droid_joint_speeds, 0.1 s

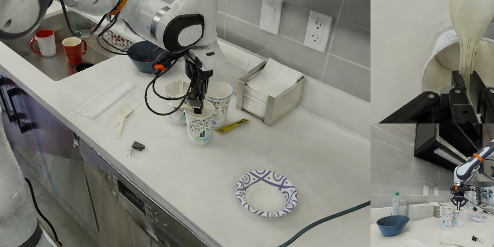R joints -11 4 7 -124 -1 129 61, 547 -36 118, 0 0 -100, 89 46 0, 11. Camera -94 -645 782, 54 56 -63, 72 -70 -1

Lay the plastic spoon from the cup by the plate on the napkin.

[-0.02, -0.11, 0.00, 0.20, 0.10, -0.37, -0.12, 1.00]
